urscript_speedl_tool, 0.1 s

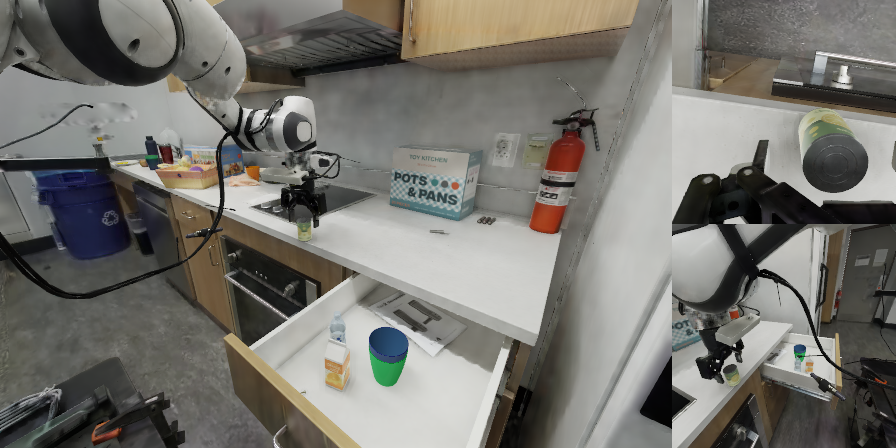R -99 306 763, -1 100 -3, -85 1 53, 88. Camera 355, 0 37 93, 100 1 0

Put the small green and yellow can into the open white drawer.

speedl(in_tool([-0.002, -0.001, 0.005, 0.00, 0.00, 0.00]), a=5)
rq_move(116)
